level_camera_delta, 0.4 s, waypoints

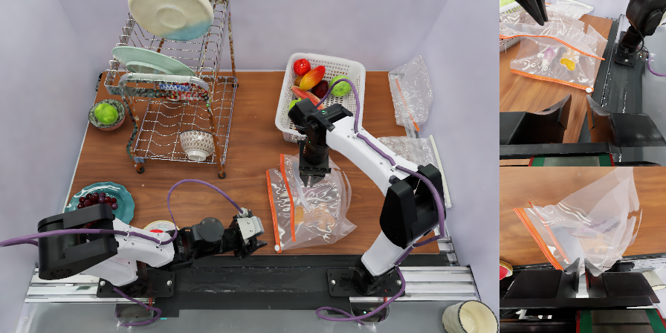R 167 821 417, 2 100 8, 100 -2 -9, 10. L 38 878 280, 90 31 32, 33 0 -94, 30. Camera 954, 1 87 49, 100 -1 0

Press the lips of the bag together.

R480496514508487500490 L494504506499495502499
